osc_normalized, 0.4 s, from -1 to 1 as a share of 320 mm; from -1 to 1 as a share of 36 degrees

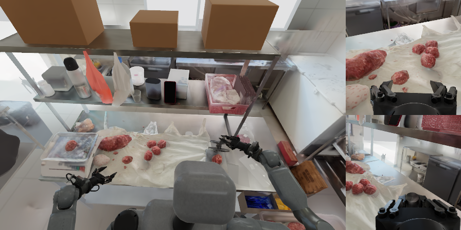R 532 -278 280, 65 70 -30, 76 -63 16, 26. L 302 439 192, 76 -33 -56, -40 -92 -1, 83. Camera -116 35 1145, 70 2 -72, 5 -100 1

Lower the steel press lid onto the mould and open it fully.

[0.136, -0.016, 0.015, 0.188, 0.151, -0.272, 1.00, 0.000, 0.000, 0.000, 0.000, 0.000, 0.000, -0.88]
